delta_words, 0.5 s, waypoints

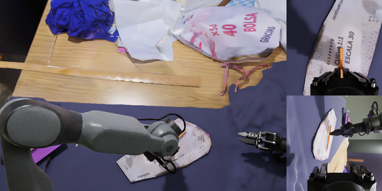R 345 875 271, -91 30 30, -29 -95 9, 49. L 98 972 261, 16 98 15, -69 0 73, 8. Camera 1003, 0 90 44, 100 0 0

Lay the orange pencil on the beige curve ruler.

R right 0 tipaway 0 open 1 L down 3 tipaway 0 close 3
